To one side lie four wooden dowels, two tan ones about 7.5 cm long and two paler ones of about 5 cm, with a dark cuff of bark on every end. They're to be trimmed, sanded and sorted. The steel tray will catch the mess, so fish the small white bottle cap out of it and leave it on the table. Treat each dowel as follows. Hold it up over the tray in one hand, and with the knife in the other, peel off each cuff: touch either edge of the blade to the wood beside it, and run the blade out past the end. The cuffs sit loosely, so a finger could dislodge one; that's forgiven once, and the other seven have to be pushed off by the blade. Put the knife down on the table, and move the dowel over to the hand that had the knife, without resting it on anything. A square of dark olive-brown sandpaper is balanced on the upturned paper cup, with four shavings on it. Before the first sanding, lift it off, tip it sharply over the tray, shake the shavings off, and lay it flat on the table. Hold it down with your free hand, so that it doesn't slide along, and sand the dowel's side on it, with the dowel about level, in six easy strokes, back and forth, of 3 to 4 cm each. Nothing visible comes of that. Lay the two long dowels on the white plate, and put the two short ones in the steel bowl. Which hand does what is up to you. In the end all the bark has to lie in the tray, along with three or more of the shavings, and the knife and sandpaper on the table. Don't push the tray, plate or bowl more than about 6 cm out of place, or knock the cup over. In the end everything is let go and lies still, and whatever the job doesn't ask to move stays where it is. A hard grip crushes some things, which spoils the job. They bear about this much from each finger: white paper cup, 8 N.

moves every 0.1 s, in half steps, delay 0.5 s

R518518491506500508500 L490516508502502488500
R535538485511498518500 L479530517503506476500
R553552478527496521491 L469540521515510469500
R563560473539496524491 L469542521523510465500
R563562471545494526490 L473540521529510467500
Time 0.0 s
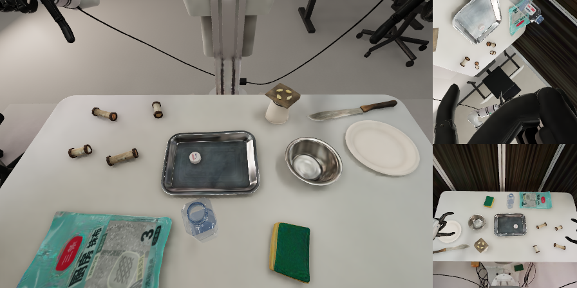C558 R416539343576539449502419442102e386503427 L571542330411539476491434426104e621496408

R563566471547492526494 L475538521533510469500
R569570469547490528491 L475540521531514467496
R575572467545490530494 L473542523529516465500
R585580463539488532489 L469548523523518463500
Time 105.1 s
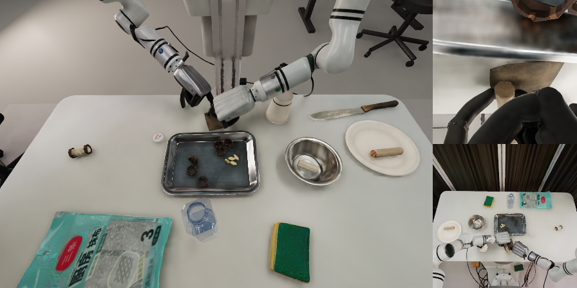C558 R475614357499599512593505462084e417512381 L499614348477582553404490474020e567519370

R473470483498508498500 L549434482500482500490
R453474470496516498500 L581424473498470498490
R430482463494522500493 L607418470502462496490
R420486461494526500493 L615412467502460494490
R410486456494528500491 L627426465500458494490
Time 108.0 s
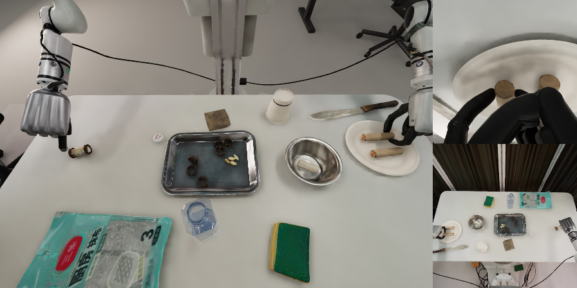C558 R389603321500600501527501404041e400503392 L615613326450587501499500400025e610510392

hold
hold
hold
L502480504
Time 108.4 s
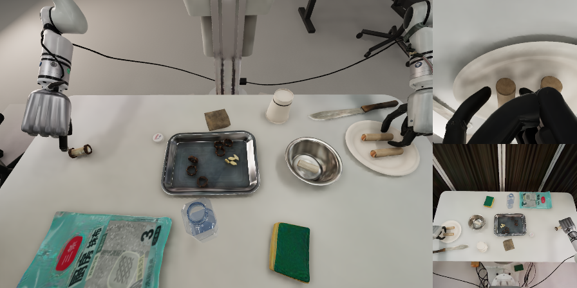C558 R389603320500600500527500404041e401503392 L615614326450587501499500400031e610510392

L502460508500498498500
L512458542500492488507
L517468575499484482507
L520482601503478484508
L522482599501478482507
L517484585501482482507
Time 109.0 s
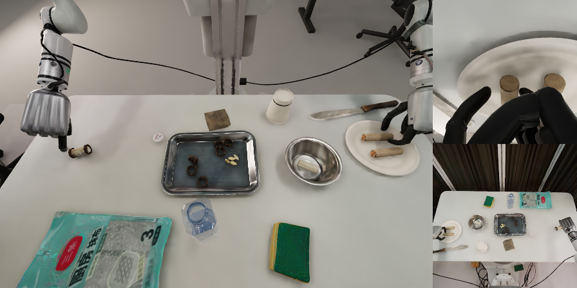C558 R389603320500600500527500404041e400503392 L615612327450587502499501400031e611508393

L515490577501484486506
L512492558500488490507
L510494550500490492506
L503498526500494496505
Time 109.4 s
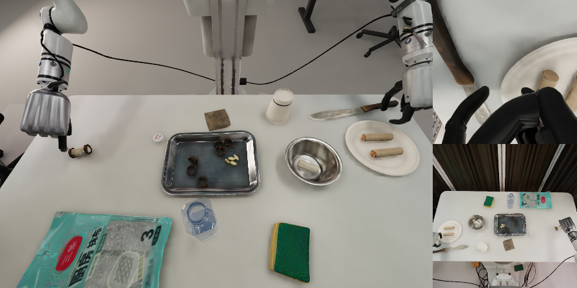C558 R389603320500600500527499404041e400503392 L618606343464593498507501400036e616499398

L500502510
hold
hold
hold
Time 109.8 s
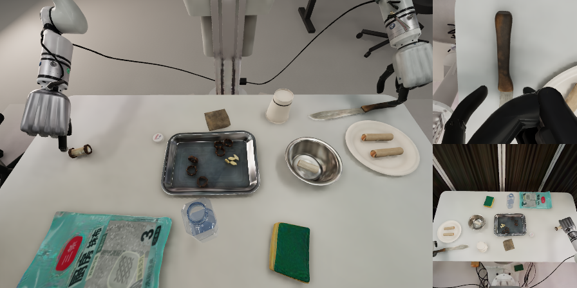C558 R389603320500600500527499404041e400503392 L621604357474596496516500401039e619498403

R514512491 L486516491
R525526483 L473530479
R527540485 L469546477
R520548491 L477554483500502500500
R510544500 L486550495502502500482
R506536504 L488538496502502502482
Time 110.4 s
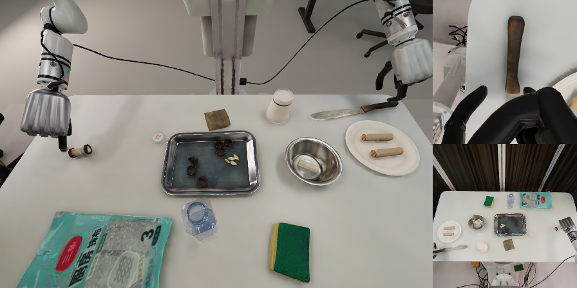C558 R389603320500600499527499404041e401504392 L621604359475597495519500402040e619500403

R500518504502498500461 L494520498500500502467
R502508504502498500461 L496508500500500502477
R498502502502500500484 L498504502500500502482
R498502500500500500484 L496504504502500500482
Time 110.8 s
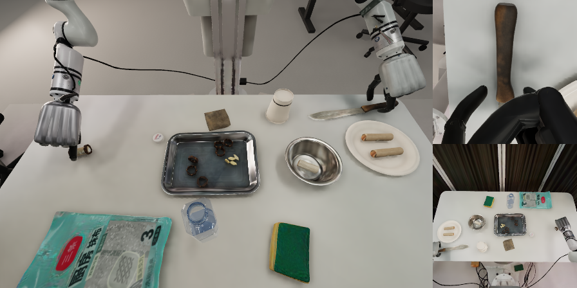C558 R393611317500600499527499404041e405511391 L617613355476597495518500402039e616508402

R498502500500500500484 L496504504502500500482
R502484502 L496482502
R502466502 L494458502500502502490
R528454491502496500490 L492418488494510498490
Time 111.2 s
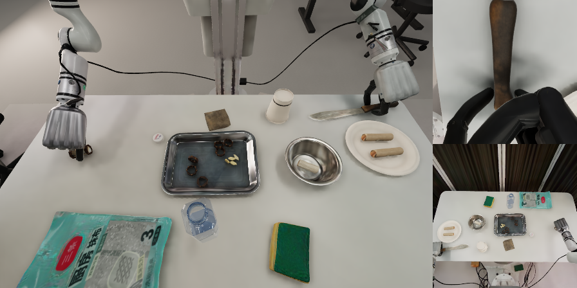C558 R394614317501600500528499404020e406515391 L617616354475597495518500402023e615511401

R554456488504492498490 L487394479492518494490
R586464489508488496490 L471378465488524492490
R596468490510486496490 L460374460486528493490
R608470488510484494490 L430402445486530495490
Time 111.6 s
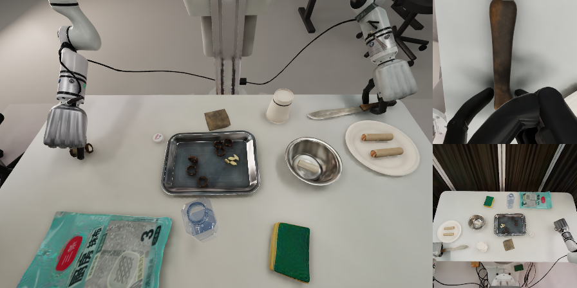C558 R394613318501600501528500404020e405512391 L615614356474596497518501402023e616508401

R606470488510484496490 L411432436486532495490
R608470488508484494490 L387466429486530497490
R610470488506484494490 L385484425486528497490
R610472490504484494490 L377496427490528500490
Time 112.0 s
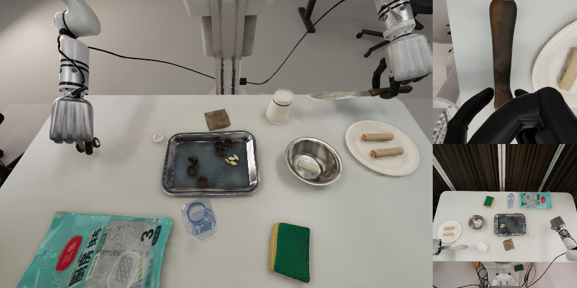C558 R407606318502600506534505406020e406502386 L609595353475597496505497400023e618494399

R612472491502484494490 L379496429490528498490
R610472492498484494490 L379496429488528498490e456530450
R614472493496484492490 L377498429488528498490e452530452
R612472493494484492490 L379504431490526496490
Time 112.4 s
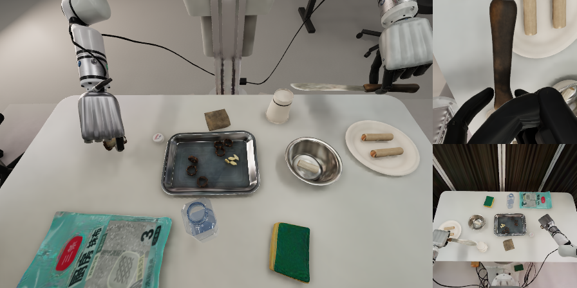C558 R429601317505599514545510411020e412494380 L591584340478597492483488402023e614489393

R612474491492484494490 L377506431490528496490
R610476494490486494490 L377518433490528498490
R608476496488486494490 L379528433488528498490
R596478496488486494490 L388536443490526498490
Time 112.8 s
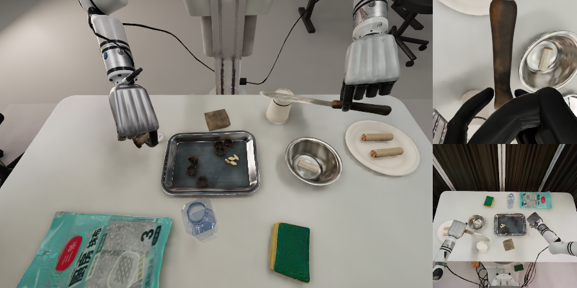C558 R451595316507599515556508417020e420490375 L567583326477597490464482408023e605494382

R588480496488488494490 L396536448490526498490
R572486495490488496490 L412532458492522498490
R564492495490490496490 L424528463492518496490
R540508496492492498490 L441522470494514498490
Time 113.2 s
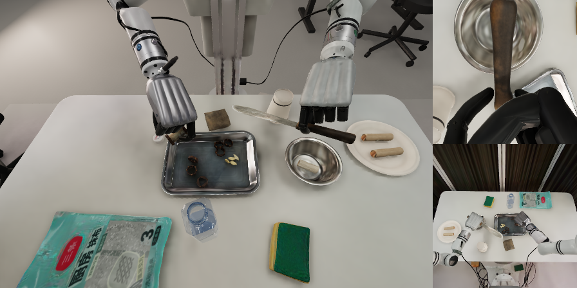C558 R473590314510599510565501424020e429490371 L544586311477597487447477418023e593501373

R522524499496492498490 L451516478496512498490
R504518498 L473508487496506498490
R500508502 L488500496
L496496498
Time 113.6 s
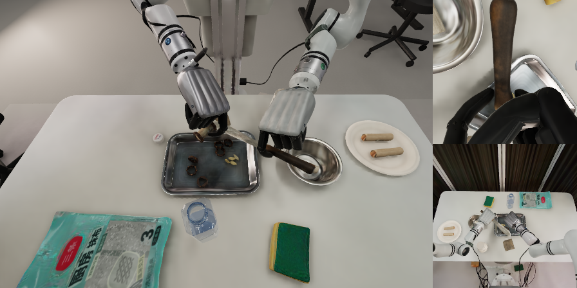C558 R489587314512599503571494430020e437493369 L525594301476596485435473429023e581510370

L500494496
L500494496
L500494496
L500496496
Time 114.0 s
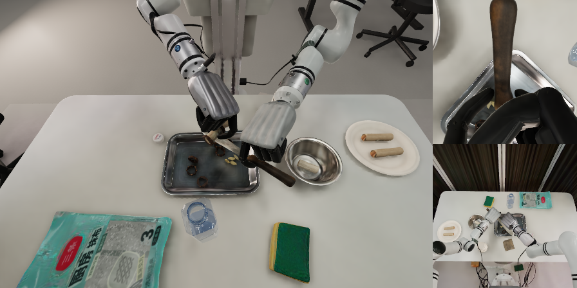C558 R493590314513599501574491433020e439497369 L518597298476596485431472434023e574515369

L500496498
hold
hold
hold
hold
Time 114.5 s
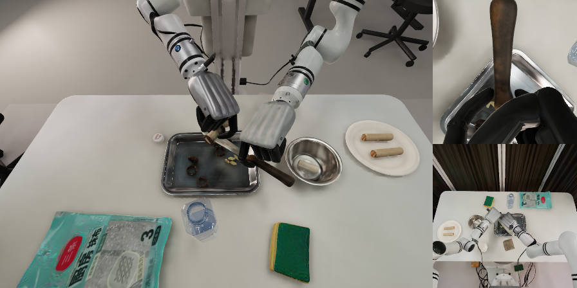C558 R493590314513599501574491433020e439497369 L518597298476596485431472434023e574515369

R504510504 L496496502
R506520510498502502490 L494496504502502498490
R507526516 L492488506502502496490
R507528516498502502490 L494482506
